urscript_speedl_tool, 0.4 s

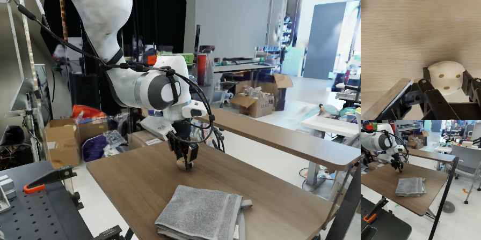R 12 363 693, 11 99 8, -59 0 81, 42. Camera 384, 0 30 96, 100 0 0

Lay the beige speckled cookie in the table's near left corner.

speedl(in_tool([-0.003, 0.008, -0.094, 0.01, 0.01, 0.00]), a=5)
rq_move(248)
